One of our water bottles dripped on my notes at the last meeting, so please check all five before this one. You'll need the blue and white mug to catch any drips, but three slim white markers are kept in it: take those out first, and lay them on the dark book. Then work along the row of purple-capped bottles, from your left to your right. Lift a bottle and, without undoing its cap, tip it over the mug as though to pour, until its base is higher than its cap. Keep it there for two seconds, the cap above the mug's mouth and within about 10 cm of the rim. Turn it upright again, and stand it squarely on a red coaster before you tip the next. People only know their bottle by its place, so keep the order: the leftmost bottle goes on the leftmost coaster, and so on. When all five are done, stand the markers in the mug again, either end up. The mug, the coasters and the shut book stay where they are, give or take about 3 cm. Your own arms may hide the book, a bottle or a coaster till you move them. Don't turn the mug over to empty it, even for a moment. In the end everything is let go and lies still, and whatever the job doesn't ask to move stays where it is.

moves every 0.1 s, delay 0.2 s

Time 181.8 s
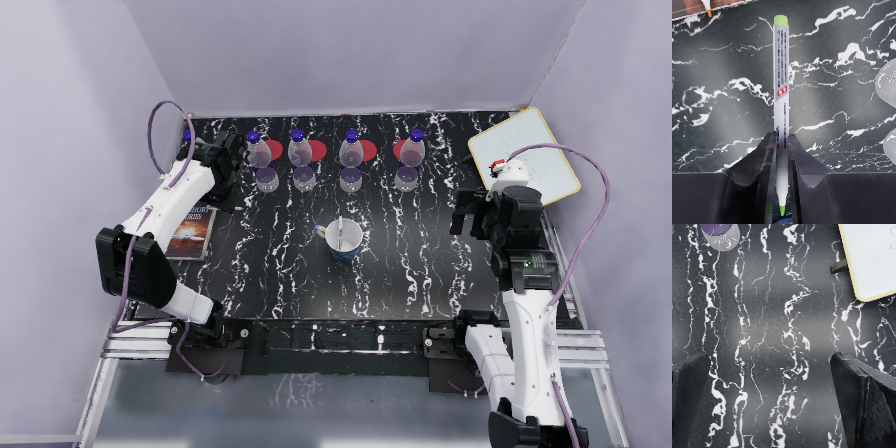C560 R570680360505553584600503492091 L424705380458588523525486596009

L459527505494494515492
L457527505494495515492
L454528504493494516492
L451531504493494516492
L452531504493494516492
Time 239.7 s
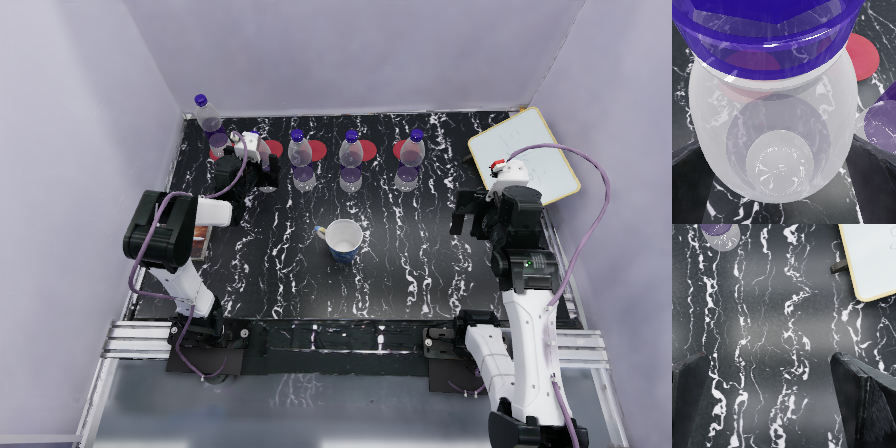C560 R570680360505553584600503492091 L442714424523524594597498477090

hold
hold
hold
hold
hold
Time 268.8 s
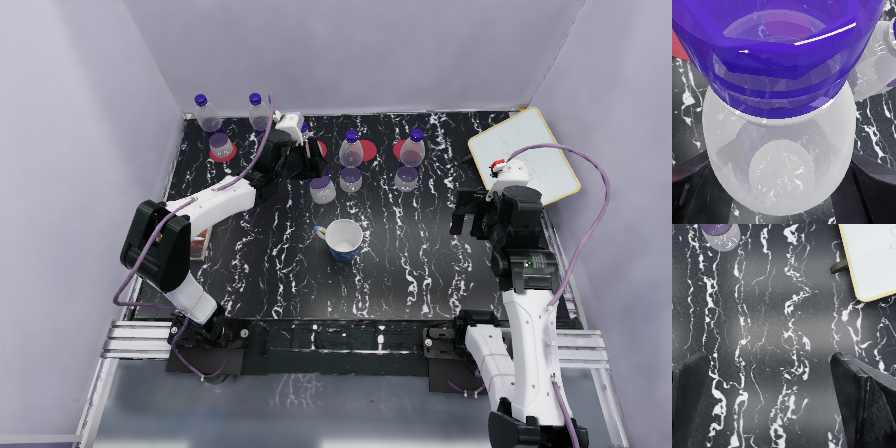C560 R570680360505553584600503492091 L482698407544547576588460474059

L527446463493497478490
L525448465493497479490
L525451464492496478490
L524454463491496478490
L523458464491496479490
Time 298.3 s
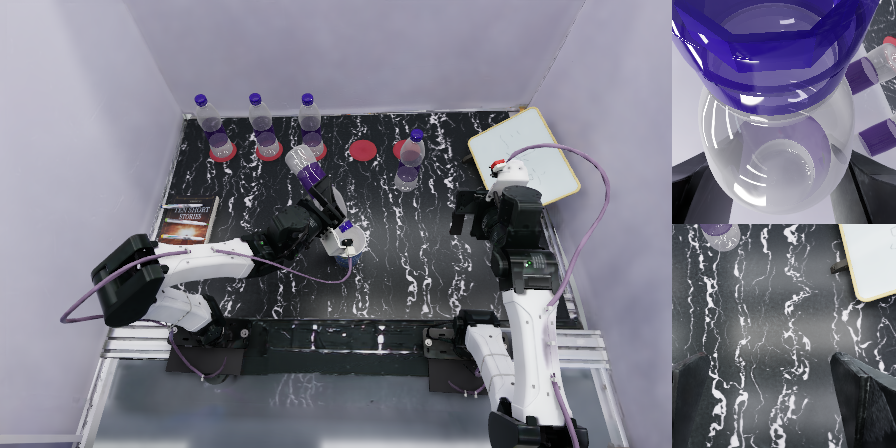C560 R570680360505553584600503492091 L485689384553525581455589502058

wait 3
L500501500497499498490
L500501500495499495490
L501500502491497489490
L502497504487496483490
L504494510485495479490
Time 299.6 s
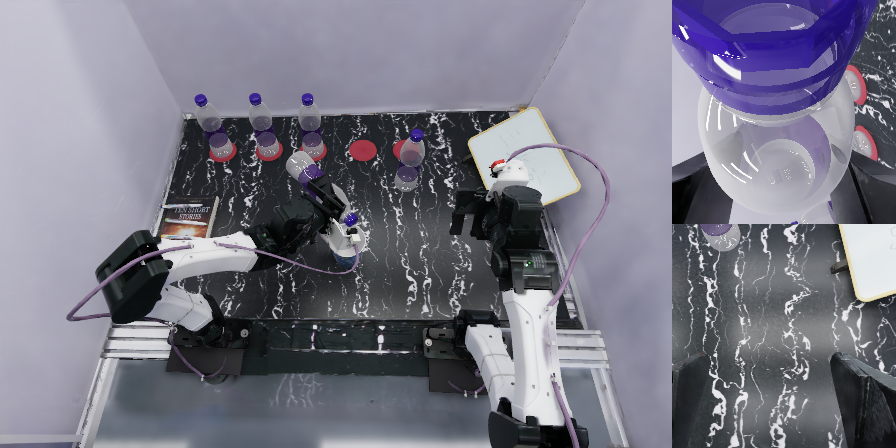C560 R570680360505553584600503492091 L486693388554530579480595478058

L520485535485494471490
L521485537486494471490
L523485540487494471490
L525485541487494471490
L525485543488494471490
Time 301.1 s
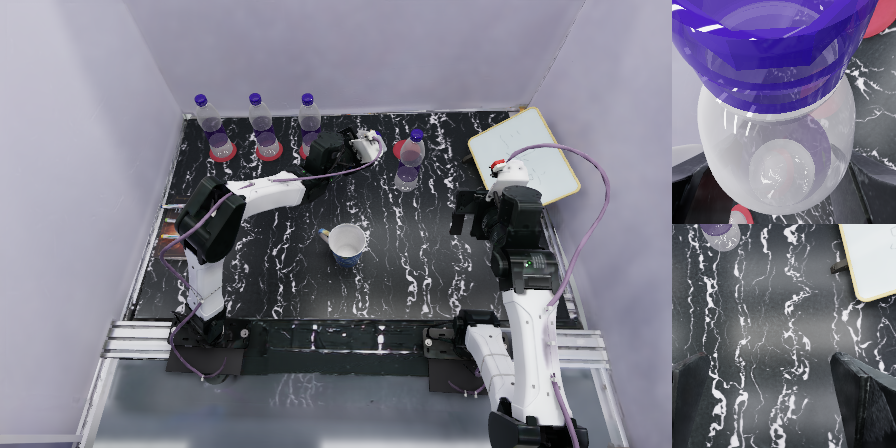C560 R570680360505553584600503492091 L506699427553527580554562443058

L514484533493495480490
L513485536492494478490
L513487537491494477490
L512485531493495480490
L511487532492494479490
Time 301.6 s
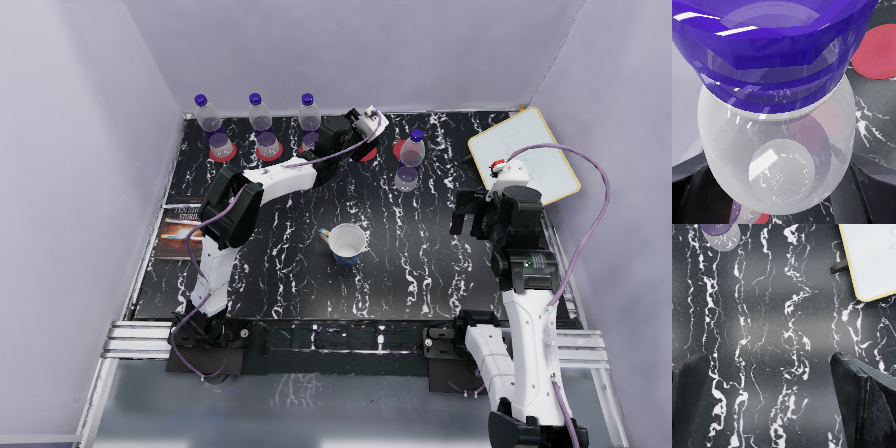C560 R570680360505553584600503492091 L511701440551526582570543443058

L509490529491494479490
L509485525493495481490
L507486524492494479490
L505488521491494479490
L505484517493495481490
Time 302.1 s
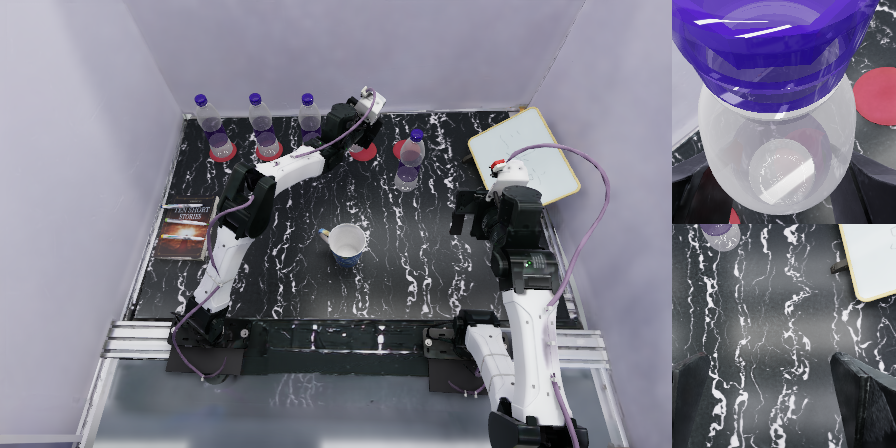C560 R570680360505553584600503492091 L514705450549526583581523446058

L504486513494495482490
L503489508494496483490
L503485506496497486490
L503485506499498489490
L502483505501499491490
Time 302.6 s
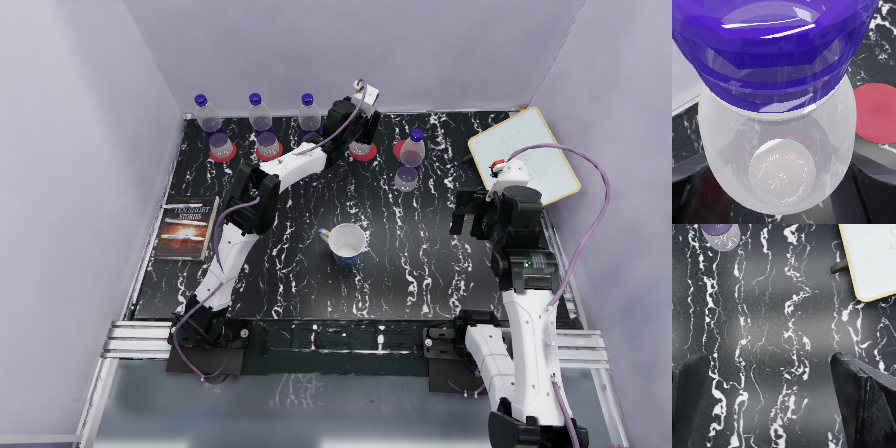C560 R570680360505553584600503492091 L515709453547528584586505450058

L502481506503499492490
L502483506504499493490
L502485506504500494490
L502485506504500494490
L502487506504500494490
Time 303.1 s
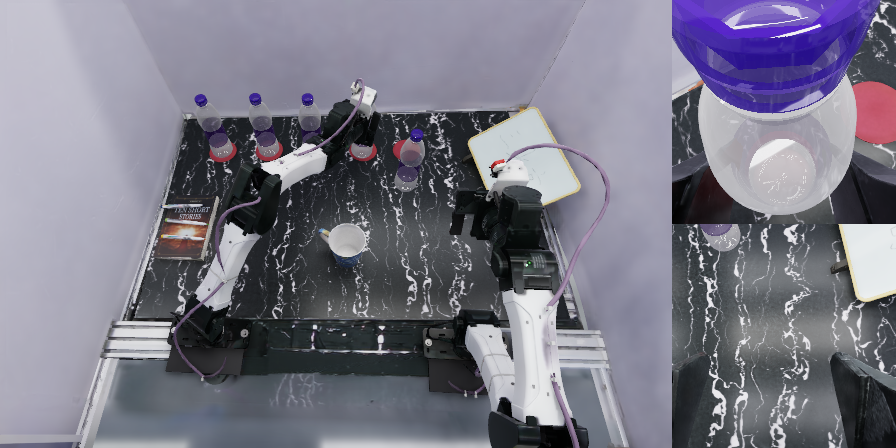C560 R570680360505553584600503492091 L516711453547529583587501451058

L501487506504500494490
L501485506505500494490
L501484505504500494490
L501484505504500494490
L501485504504500494490
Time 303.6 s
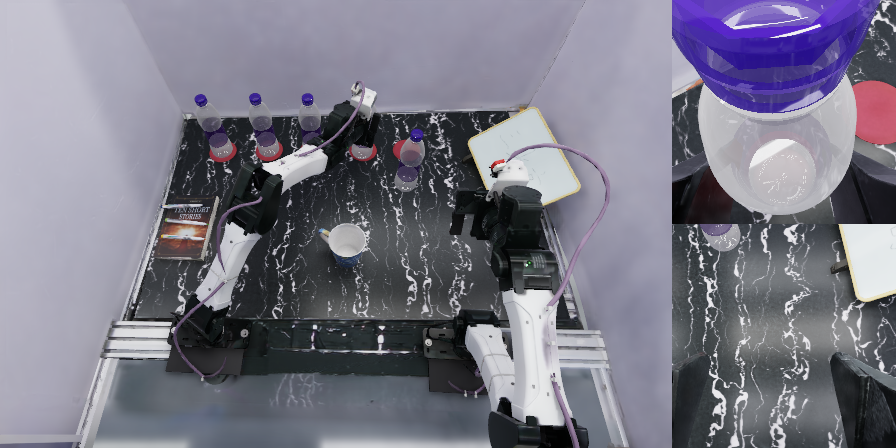C560 R570680360505553584600503492091 L516712454547529584587501451058

L501485504504500494490
L501485504504500495490
L501485504503500495490
L501487503503500496490
L501489501502500497490
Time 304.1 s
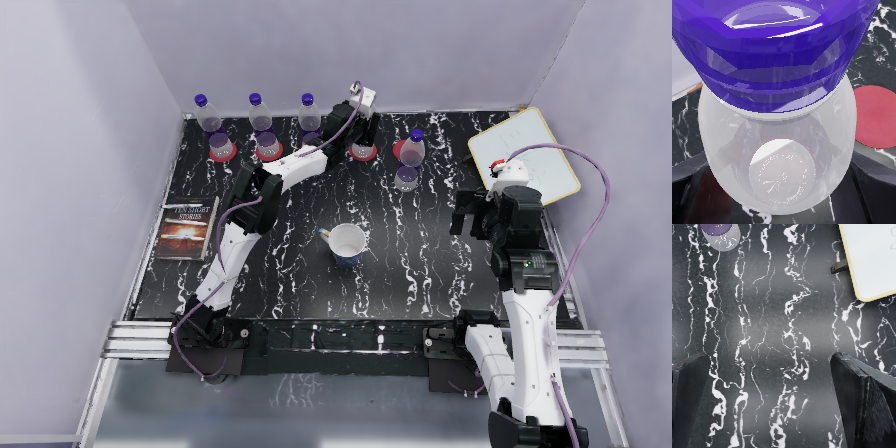C560 R570680360505553584600503492091 L516711454547526584587500451058

L501492500
L501494499
L501495499
L501496499
L501496499
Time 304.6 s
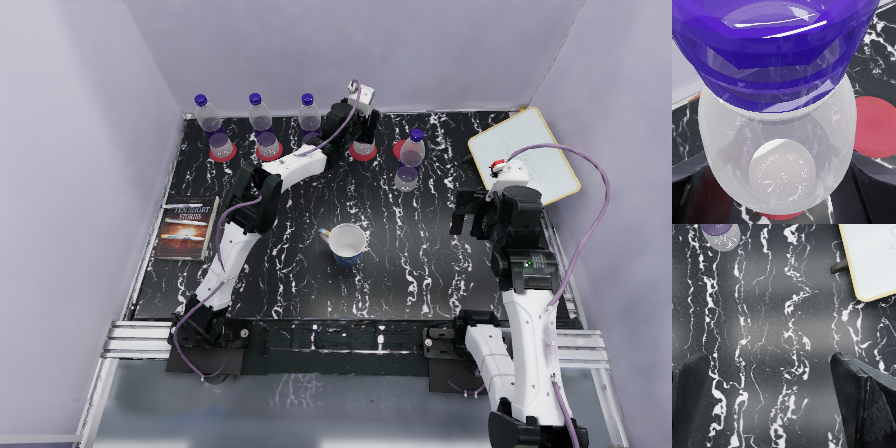C560 R570680360505553584600503492091 L516710455548524585587498451058

L500496499
L500496499
L500496500
L500496499
L500496500
L499496500
L499497500
L499497500
L500500500
L499504500
L500507500
L499509500
L500512500
L500513500
L500513500
L500514500
L500514501
L500512501
L500511501500500500533
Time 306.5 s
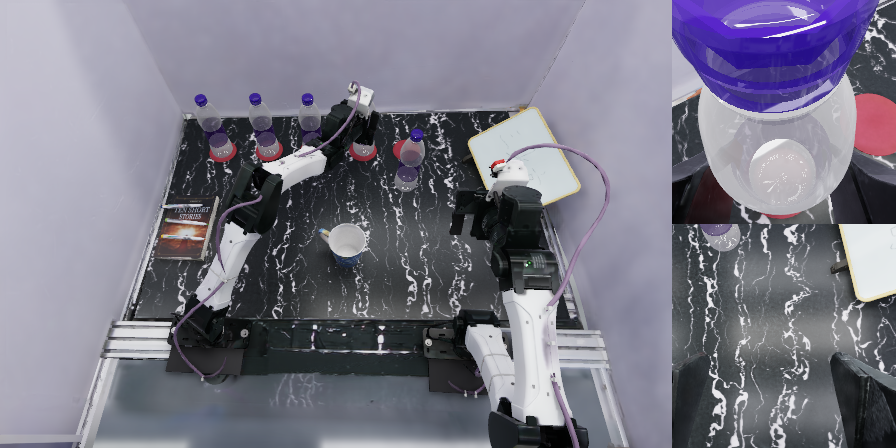C560 R570680360505553584600503492091 L516711455548524585587498451058

L501511501500500500533
L501511501500500500531
L500519498497500502500
L498524497495500504500
L498526497494500504500
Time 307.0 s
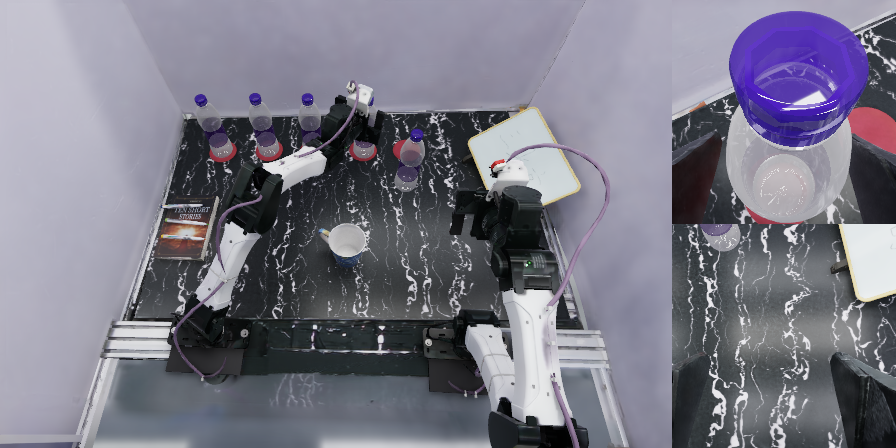C560 R570680360505553584600503492091 L517707456548518586587498451090

L497525497494500504500
L498525497494500504500
L498525496495500504500
L499523497495500504500
L499520498496500503500
L499514500498500502500
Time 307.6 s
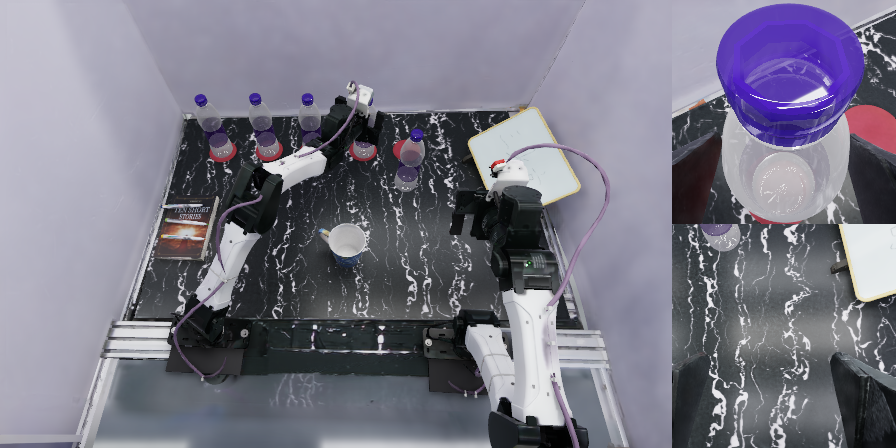C560 R570680360505553584600503492091 L516710455548521585587498451090

L499508500
L500503501
hold
L501498501
L500498501
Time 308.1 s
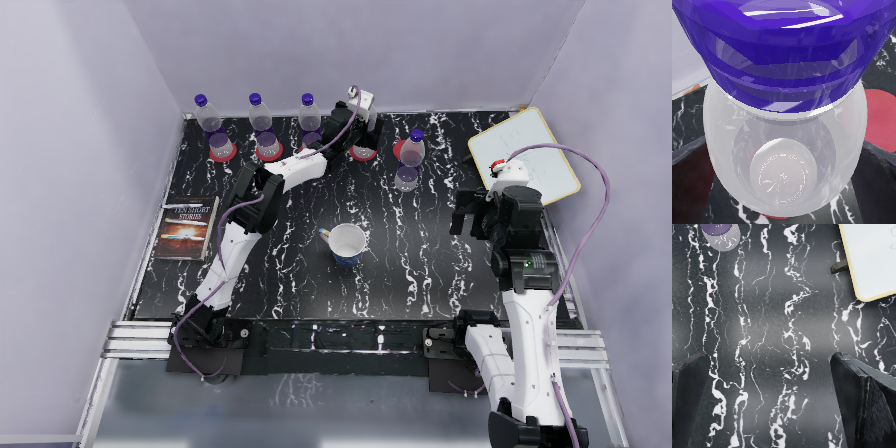C560 R570680360505553584600503492091 L516714455548524585587498451090

L500497501
L500497501
L501497501
L501497501
L501496501
L500497501
R498503506500499500500 L495494492
R496506512501498500500 L490492482
R492512525503495500500 L484488471
R488519535504493501500 L481467467503500498500
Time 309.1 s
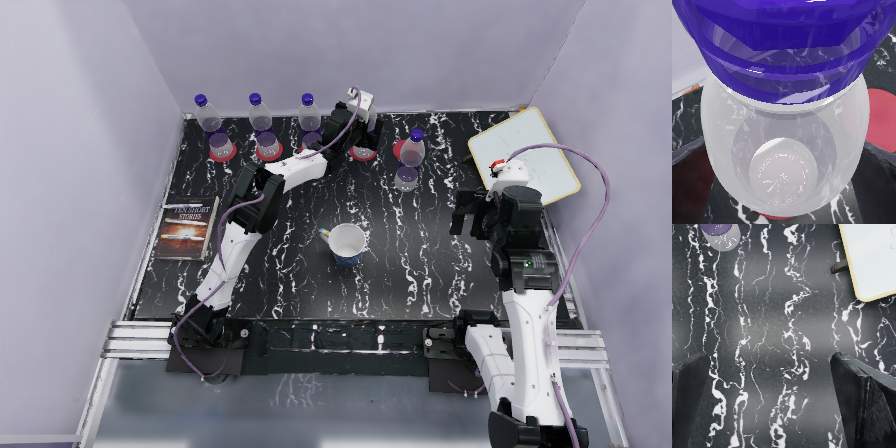C560 R570680361505553585600503492091 L515719453547526584587499451090

R489516531504493501500 L486456477505499497500
R488512531506493501500 L485445479506498496500
R487506531508493500500 L482446477504496496500
R487506530508492500500 L479457472501495498500
R487510530507492500500 L474460473499494499500
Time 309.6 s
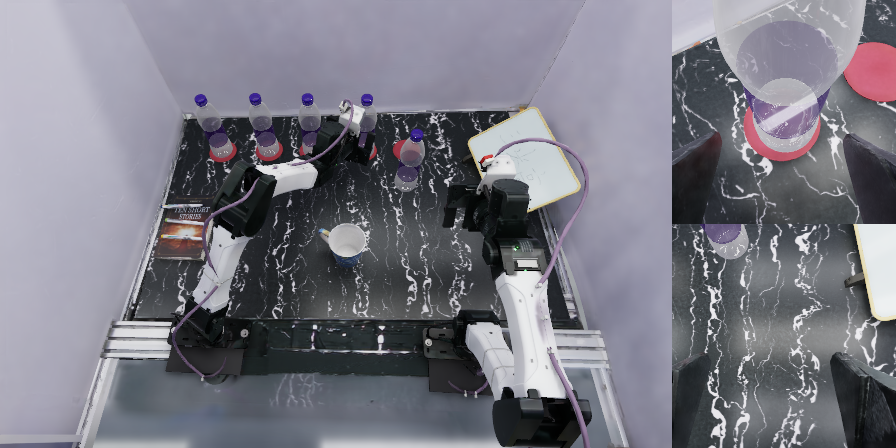C560 R567686370500551586600505497091 L507716442546530583587499452090

R488510529507492500500 L470464474496493499500
R487509529508492500500 L464470471493492500500
R489504522507493500500 L471478478494493500500
R489504521507493500500 L469480478494493500500
R489505521507493500500 L463483479493493501500
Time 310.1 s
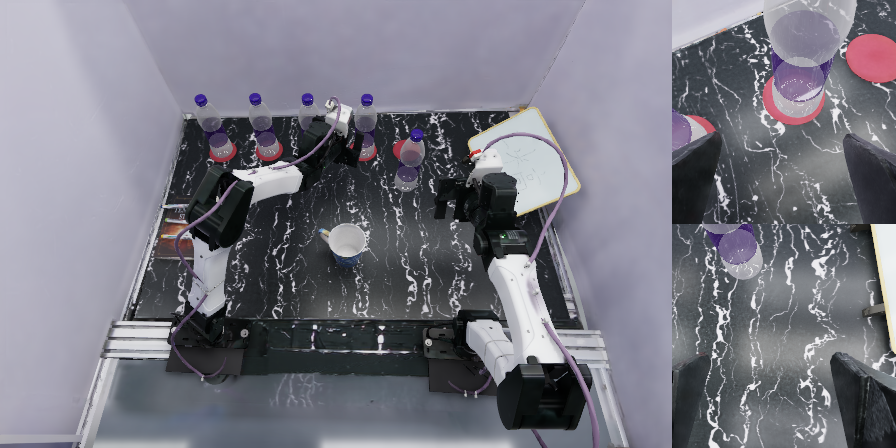C560 R563692380493548587600506505091 L498706432542532585590499456090

R488508523508493500500 L455487474491492502500
R489506518506494499500 L464484480493493501500
R489505518507493499500 L465481478494493500500
R488504519507493499500 L465484475494493500500
R488507521508492500500 L457490469492493501500
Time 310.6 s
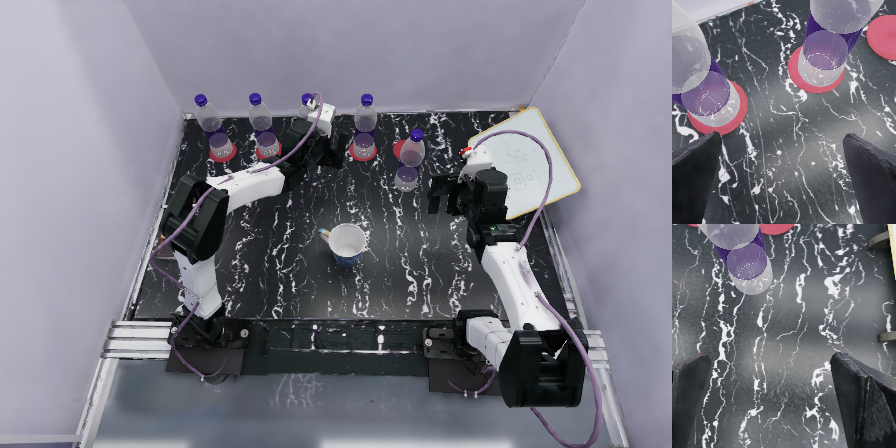C560 R561696387488545588599507510091 L487701427536537586593498462090

R490507516506494500500 L465490476493493501500
R489506515506493500500 L465487477494493500500
R488504516508493500500 L465489475494493501500
R487507519508492500500 L458493468492493501500
R489507513506494500500 L465492474493494501500
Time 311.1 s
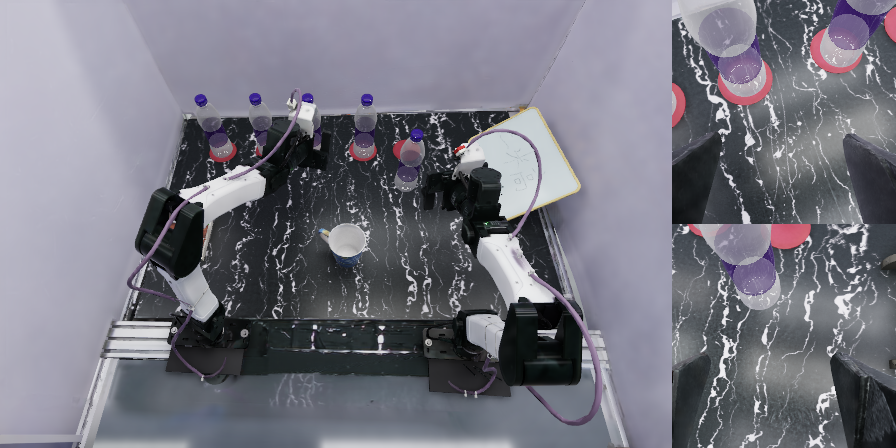C560 R558699393482540590598507516091 L476698419530543585595497468090

R489505513507493500500 L465490474494494501500
R488502514508493500500 L466493472493494501500
R487506517508492500500 L460497466492493502500
R489507512506493499500 L468498472493494501500
R489505510507493499500 L467496471493494501500
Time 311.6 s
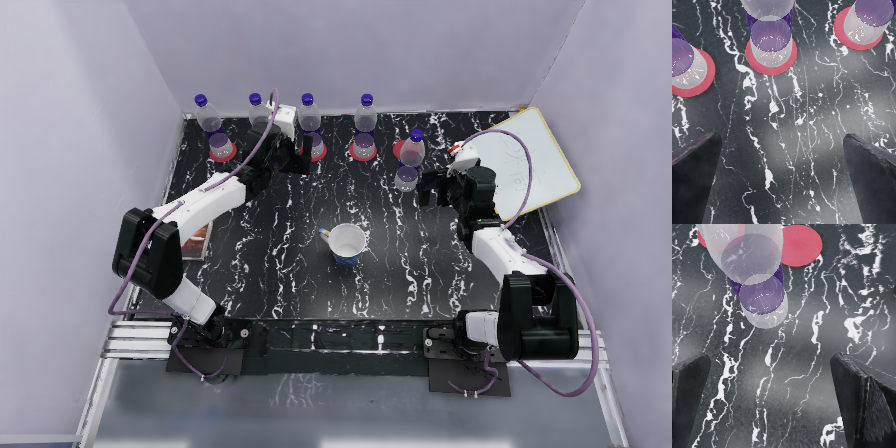C560 R555703399477536590597508522091 L463694411524547585597497475090

R488503510509493499500 L467498469493494501500
R487505513509492500500 L460501464491494501500
R489505509507493500500 L468500470493495501500
R491501507506494500500 L470499470493495500500
R492497504507495500500 L471502468493496501500
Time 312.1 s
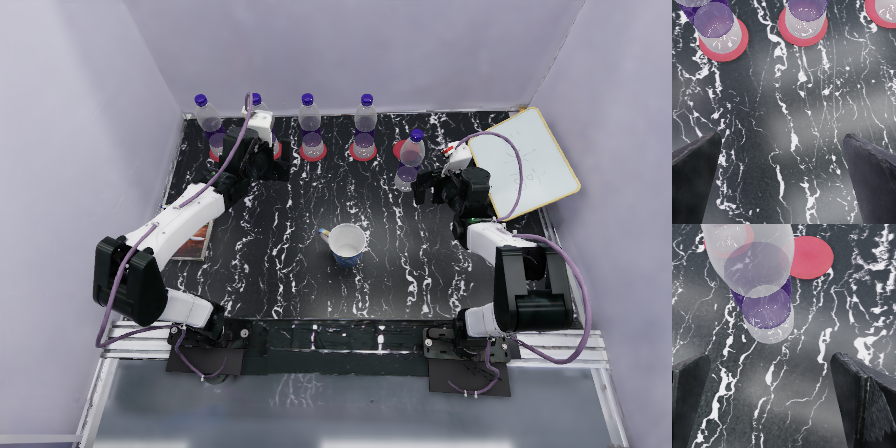C560 R553708404471532590596508528091 L450690403517550585598497482090

R493499505506495499500 L465505462491495501500
R494502503504496499500 L471503469493496501500
R495503500503497499500 L472501468493497501500
R496500499502498499500 L472503467493497501500
R497500498502498499500 L466506462492497502500
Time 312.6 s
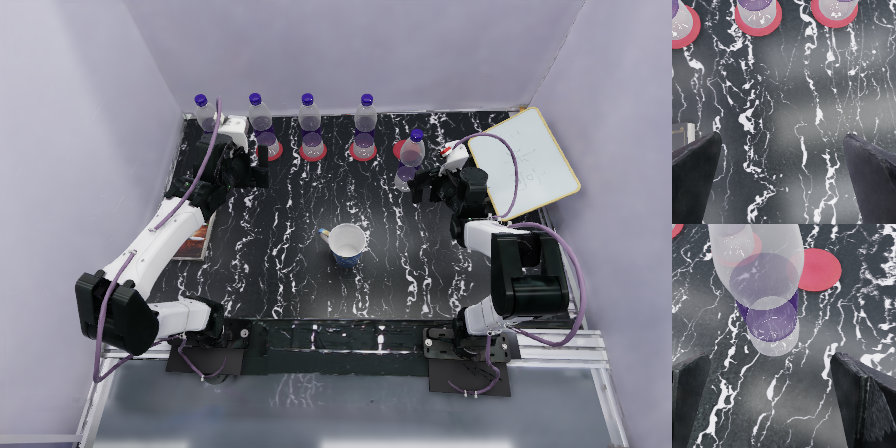C560 R551707406468528591595507531091 L439687395511552585599497489090

R497502498 L473505468493497502500
R497502497 L477504468493498502500
R497502498 L481507469493499502500
R497503498 L479508469492499501500
R498501499 L479506470494499501500
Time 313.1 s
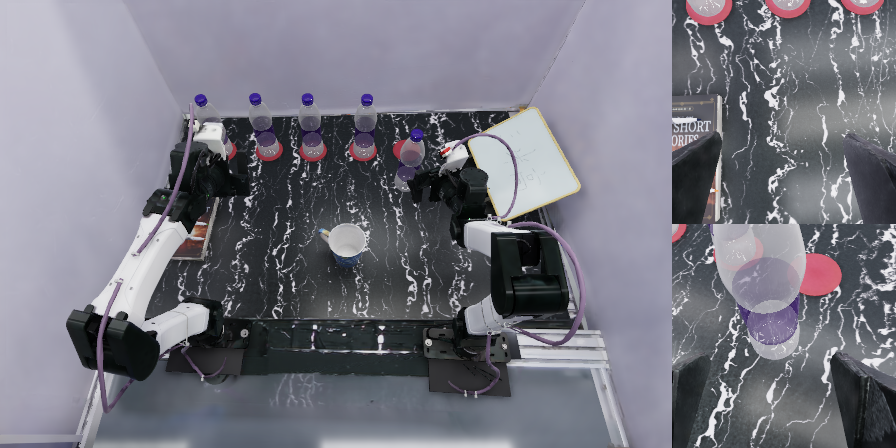C560 R551707406467526591594506532091 L429685387506554584600498495090

L485506474494500501500
L492508478494501501500
L495510481494502501500
L495509482494501501500
L494508483495501500500
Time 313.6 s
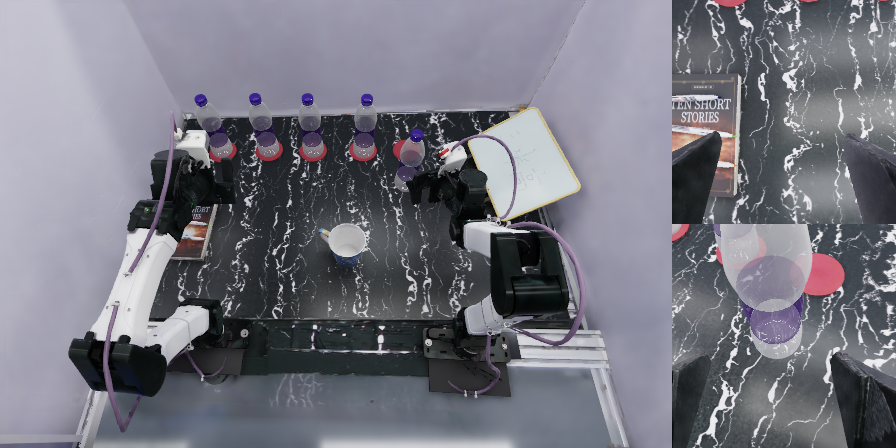C560 R550707406466526591594505533091 L423684381503555583600498498090

L495507483495500500500
L495506483496500500500
L496507483496501500500
L497507485496501500500
L499508488495501500500
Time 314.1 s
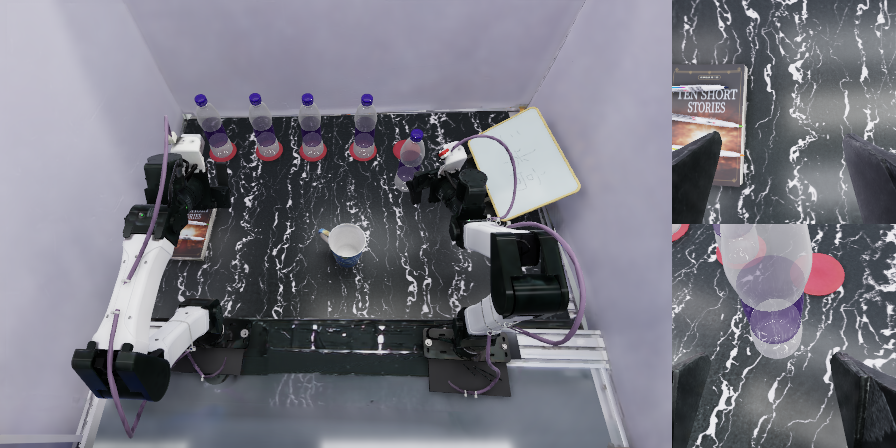C560 R550707406466526591594505533091 L420683378501556583600499500090

L501509490495502500500
L502509491495502500500
L502508492496501500500
L501508492496501500500
L501507493496501500500
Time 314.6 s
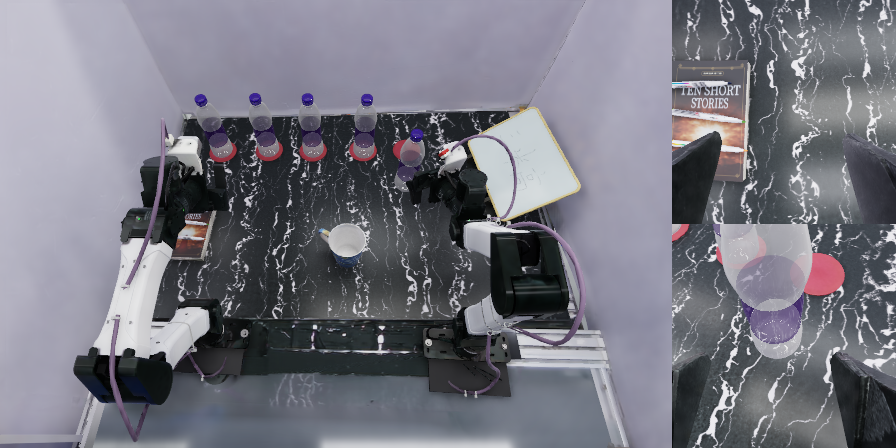C560 R550707406466526591594505533091 L419683376501556583600499499090

L500505495
L501503497
hold
hold
hold
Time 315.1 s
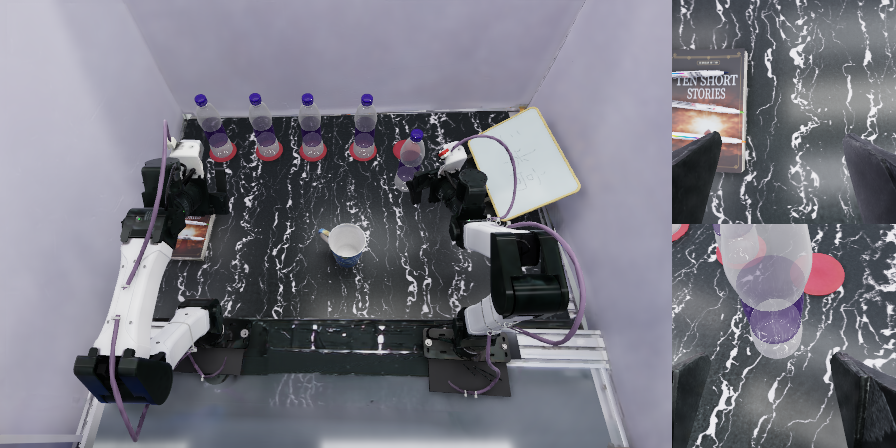C560 R550707406466526591594505533091 L420685374502560580600499498090

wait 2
R497502507
R494502515
R489504528
R486497538503500500500
R486487543506501500500
R491482534508502501500
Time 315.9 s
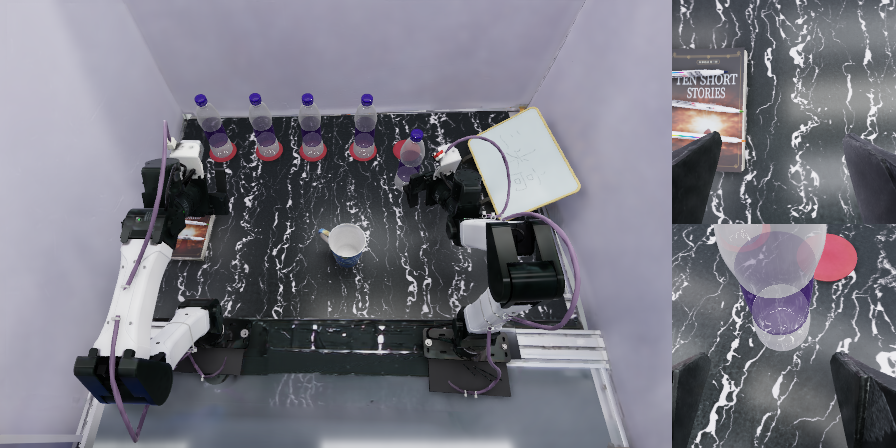C560 R547715409465533588593507535091 L420685374502560580600499498090

R494481530508502501500
R495482527507502501500
R494482528507502501500
R494483525506502501500
R495483522506502501500
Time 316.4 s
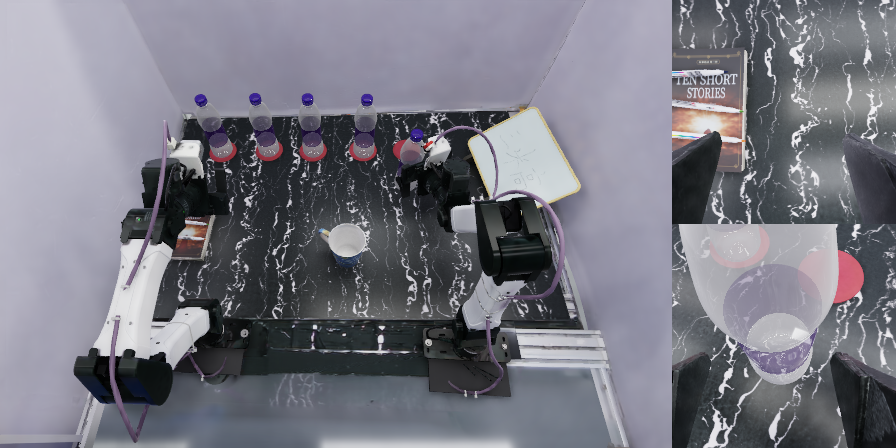C560 R544716417465532588593506535091 L420685374502560580600499498090

R496483521506502501500
R496482520506502502500
R496482520506502502500
R495482520506502502500
R496482518506502502500
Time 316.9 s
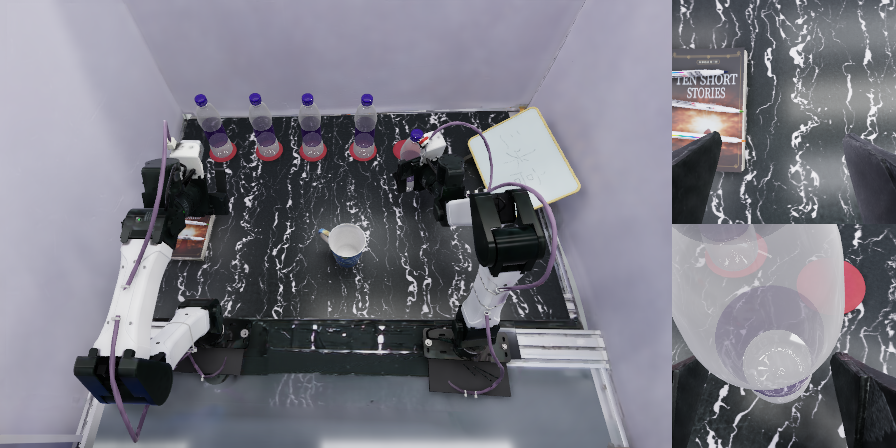C560 R543717421465532588594505535091 L420685374502560580600499498090

R497482515506502502500
R498481513506501502500
R499480513506501502500
R498480512506501502500
R498481512505501502500
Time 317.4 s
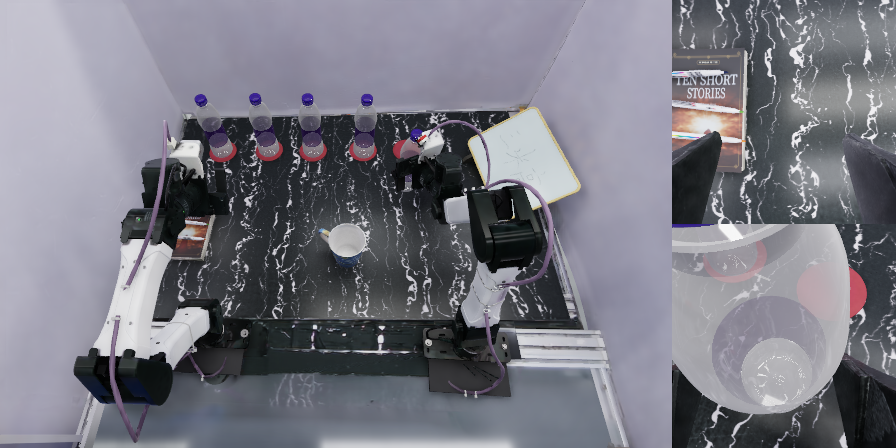C560 R542718422465531588594505535091 L420685374502559580600499498090

R499483510505501501500
R499489506503501501500
R500496502
hold
hold
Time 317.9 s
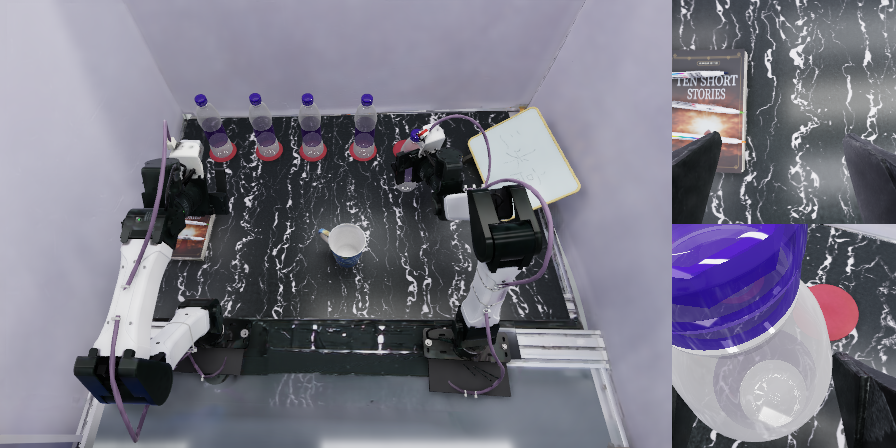C560 R542713426466526590594505534091 L420685375502559581600499498090

hold
R500500500500500500460
R500500500500500500460
R500500500500500500460
R501500500500500499460
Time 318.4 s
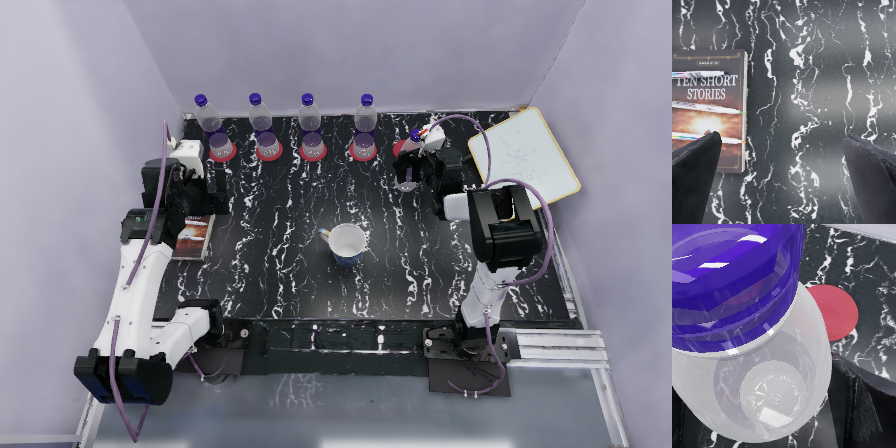C560 R542713426466526590594506534058 L420685375502559581600499498090

R501500500500500499460
R501500500500500499460
R500489500
R500477500
R500465499501499496490
R500453498503499493490
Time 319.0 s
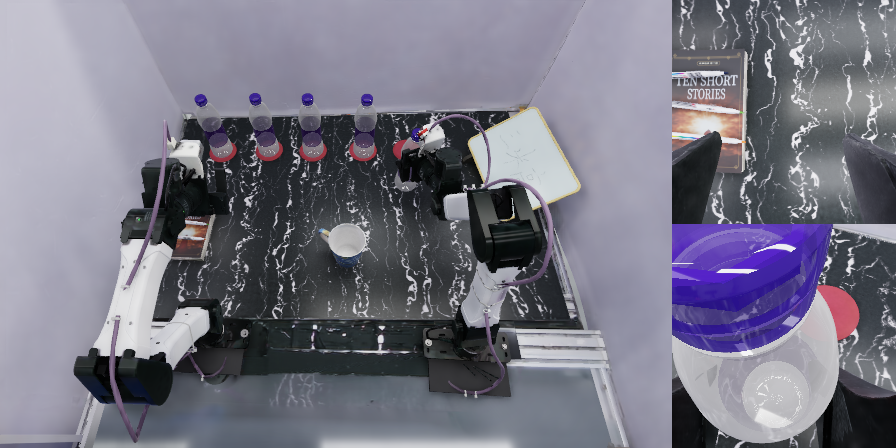C560 R542713426466527590594506534058 L420685375502559581600499498090

R497452495509497486490
R494451495515495481490
R490452492519493477490
R488455489521492474490
R489458484522492473490
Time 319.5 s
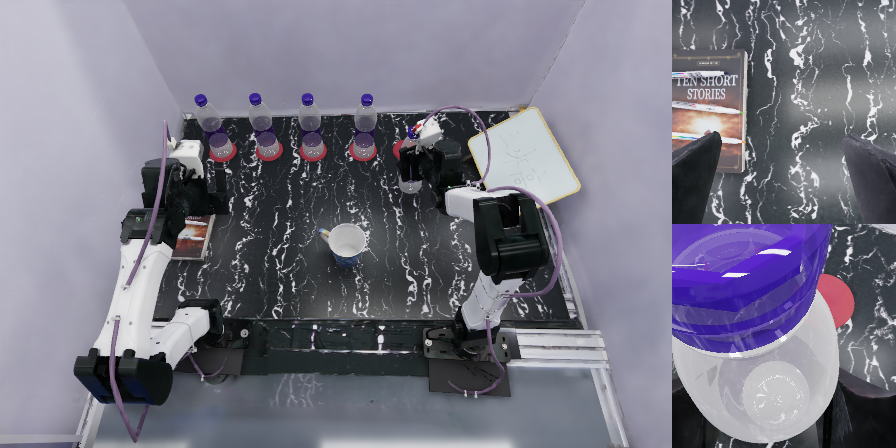C560 R540709422467536587593493537058 L420685375502559581600499498090

R489462479522492473490
R490468475521493473490
R490470475520493473490
R490469475520493473490
R490467475521494473490
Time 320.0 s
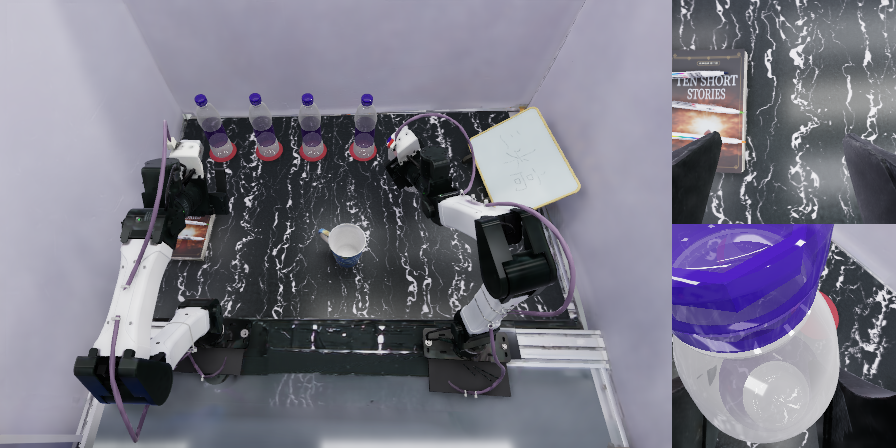C560 R534705414466534588580461546058 L420685375502559581600499498090

R491466475522494473490
R492467475522494473490
R493468475521494473490
R495469476521495473490
R495469477520495473490
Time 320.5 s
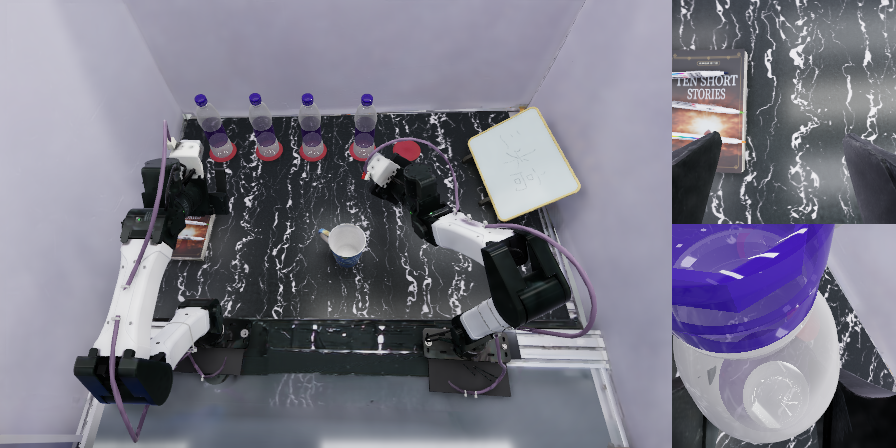C560 R527702403465533588556433548058 L420685375502559581600499498090

R496470478520496473490
R497471479520496473490
R498472479520496473490
R500473480519496473490
R500473481519496473490
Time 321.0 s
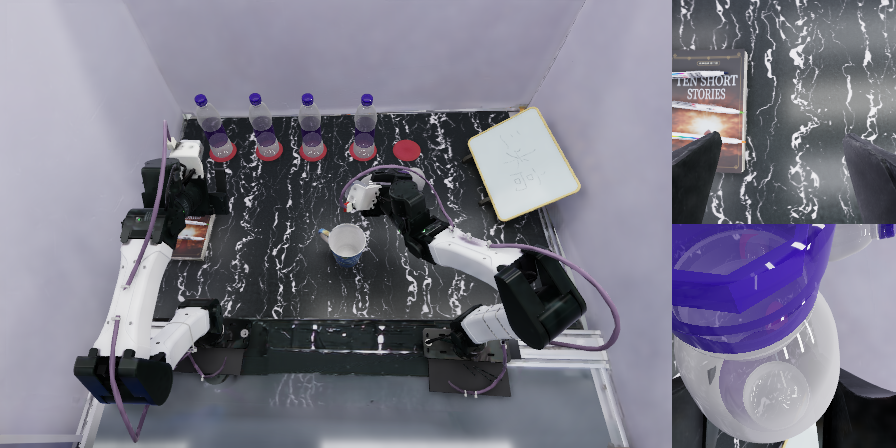C560 R522698393465532588526413542058 L420685375502559581600499498090

R501474482519497473490
R501476484519497474490
R504479489516499480490
R506480492515499482490
R506480493514500483490
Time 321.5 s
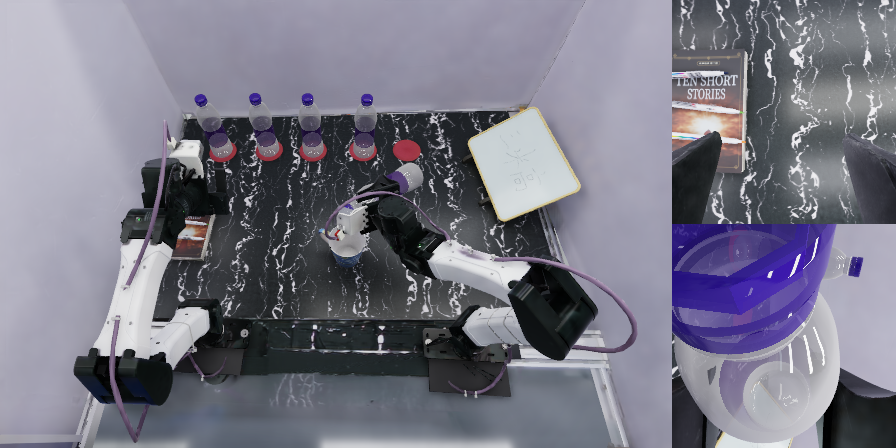C560 R518695386465531588494405530058 L420685375502559581600499498090

R505480492514499484490
R502481492514499483490
R503482492514498483490
R504483493514499483490
R505484495513499485490
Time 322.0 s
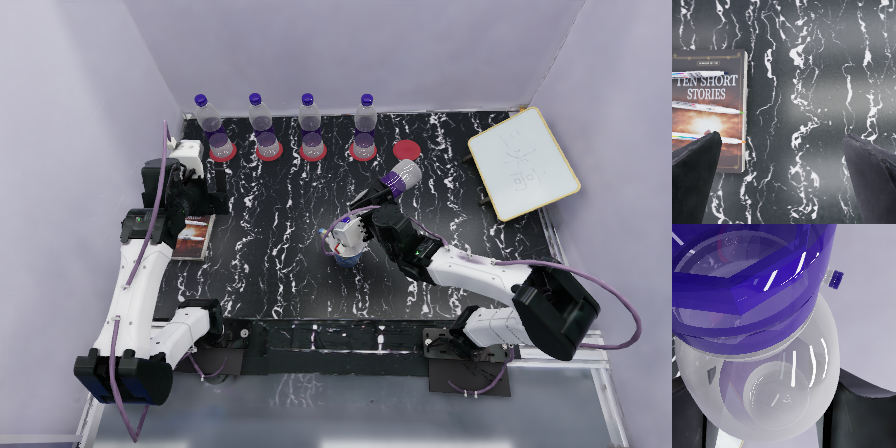C560 R516694383466530589473406521058 L420685375502559581600499498090

R505484496513500487490
R506483498511501492490
R506483499510502495490
R506483500509502499490
R506484501508502500490
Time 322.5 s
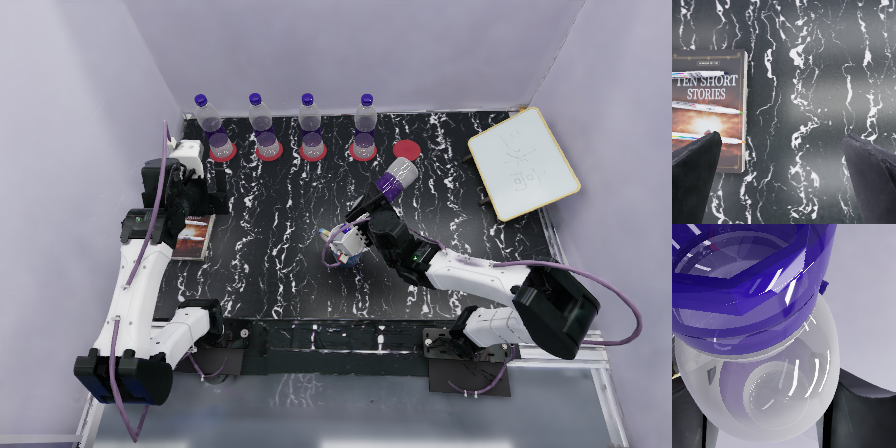C560 R516694381467530589458411515058 L420685375502559581600499498090

R506484501508502501490
R506484500507502502490
R505484500507502502490
R503484501506502503490
R501487501505501503490
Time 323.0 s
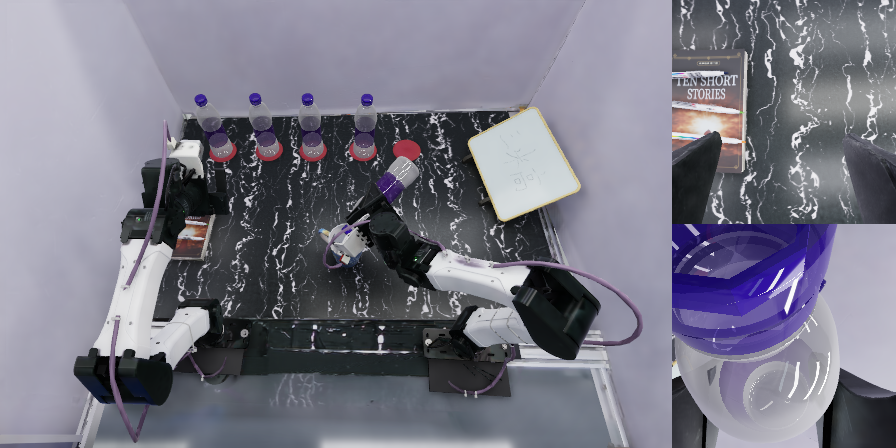C560 R517693381468529590455411513058 L420685375502559581600499498090

R500493501502500502490
hold
R499502500
R499503500
R499503500
